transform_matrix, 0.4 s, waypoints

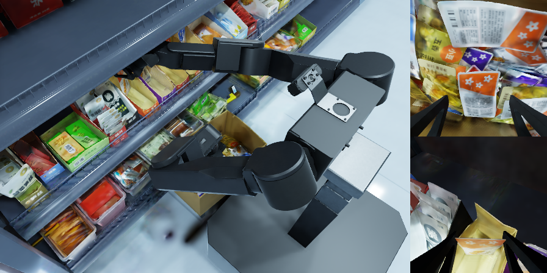R 681 154 672, 69 46 -56, 52 -85 -6, 57. L 339 44 294, -7 -11 -99, -2 99 -11, 76. Camera -86 559 1455, 38 -42 -83, -74 -67 0
right matrix: 0.501 0.523 0.690 0.681 0.254 -0.851 0.461 0.154 0.828 -0.056 -0.559 0.672; gripper: 0.057
left matrix: -0.997 -0.024 -0.067 0.339 -0.017 0.994 -0.108 0.044 0.069 -0.107 -0.992 0.294; gripper: 0.076

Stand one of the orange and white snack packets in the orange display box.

right matrix: 0.546 0.482 0.685 0.687 0.236 -0.873 0.426 0.153 0.804 -0.071 -0.591 0.669; gripper: 0.053
left matrix: -0.997 -0.024 -0.067 0.339 -0.017 0.994 -0.109 0.044 0.070 -0.107 -0.992 0.294; gripper: 0.075
